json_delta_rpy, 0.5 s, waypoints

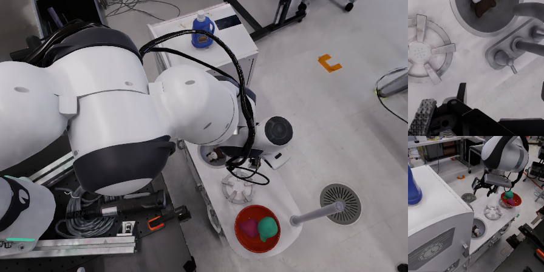R 661 35 171, 9 24 -97, 45 86 26, 87. Camera 379 -239 1046, 14 39 -91, 94 -34 0

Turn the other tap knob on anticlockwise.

{"arm": {"position": {"x": 2.7, "y": -0.1, "z": -1.9}, "rotation": {"roll": 0.0, "pitch": -0.2, "yaw": -0.3}}}
